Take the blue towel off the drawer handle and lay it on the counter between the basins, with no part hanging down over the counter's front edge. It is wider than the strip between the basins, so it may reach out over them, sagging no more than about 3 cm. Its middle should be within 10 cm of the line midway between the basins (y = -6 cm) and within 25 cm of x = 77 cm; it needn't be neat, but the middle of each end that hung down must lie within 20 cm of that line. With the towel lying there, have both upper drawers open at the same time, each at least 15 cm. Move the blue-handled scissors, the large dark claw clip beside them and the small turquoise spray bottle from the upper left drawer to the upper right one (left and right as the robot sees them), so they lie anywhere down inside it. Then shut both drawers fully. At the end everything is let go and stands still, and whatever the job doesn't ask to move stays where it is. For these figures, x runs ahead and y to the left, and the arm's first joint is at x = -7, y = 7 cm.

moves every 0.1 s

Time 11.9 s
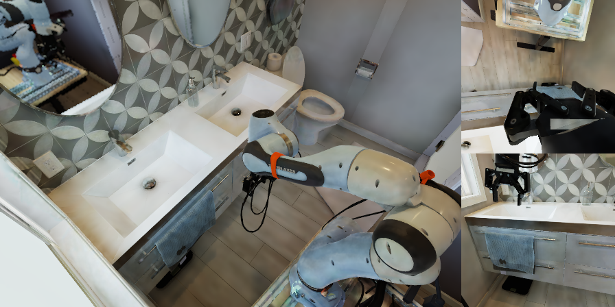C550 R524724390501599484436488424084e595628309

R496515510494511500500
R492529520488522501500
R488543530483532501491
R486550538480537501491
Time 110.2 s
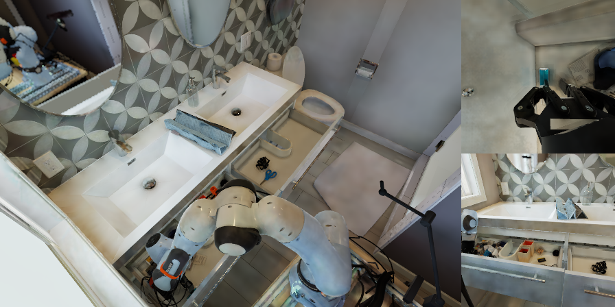C550 R453826323533590471430544557032e503671337

R505502507
R507497505
R508493505500499497500
R509488505500499497500
R510484504500499497500
R512477504500499497500
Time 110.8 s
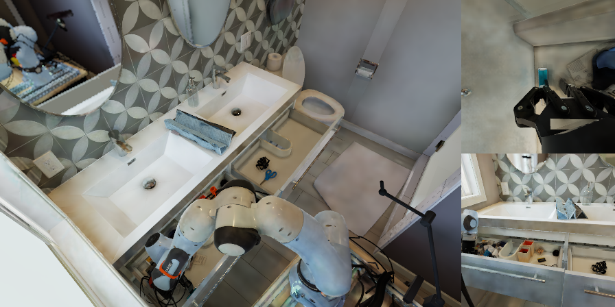C550 R452827324533590470430544557032e503672337

R515470503500499496500
R514471504500499497500
R514474504500499497500
R515478504500499497500
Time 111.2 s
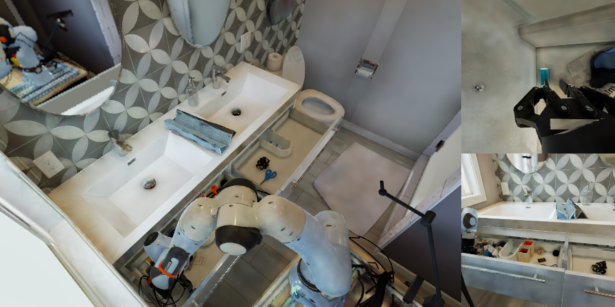C550 R452824324533589470430545556032e504670337

R516482504500499497500
R516484504500500497500
R515484505
R512485505
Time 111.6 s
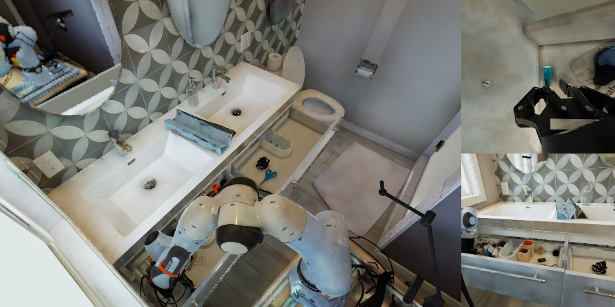C550 R455822324535589470431546556032e505668337

R508488504
R504493503
R502498501
hold
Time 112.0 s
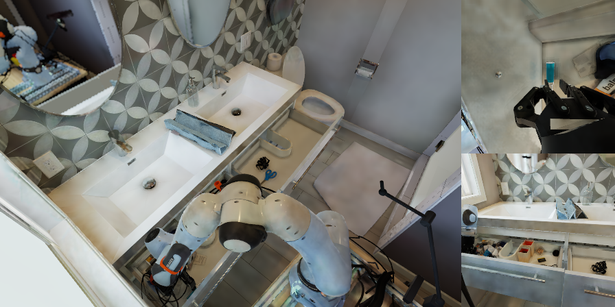C550 R456818325536588470432547556032e506665337

R499504500
R498504500
R497504500
R497504500
R497504500
R497504500
R497504500
R497503500
R497503500
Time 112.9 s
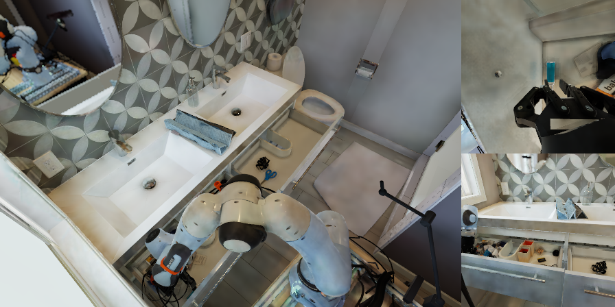C550 R457819325536588470432547556032e506666337

R497502500
R497502500
hold
hold
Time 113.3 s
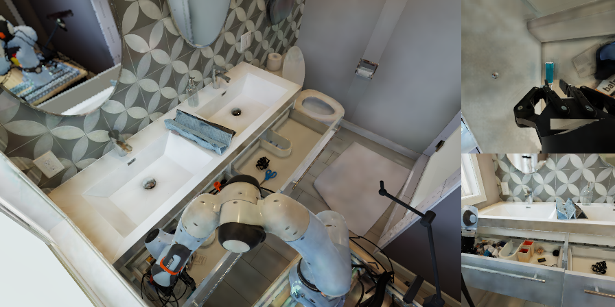C550 R456819325536588470432547556032e506666337

hold
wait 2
R503503494502499502500
R505506489504498503500
R505506489504498503500
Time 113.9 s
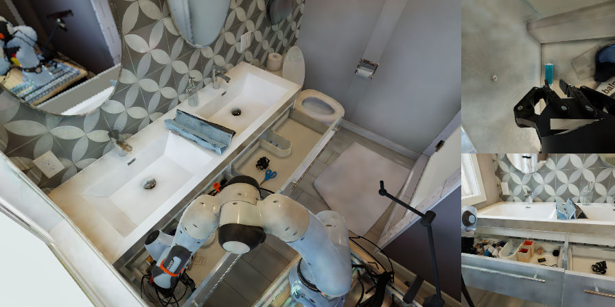C550 R455820324535589472430545555032e506666336

R508508489503499502500
R509510493
R508508498
R508508499
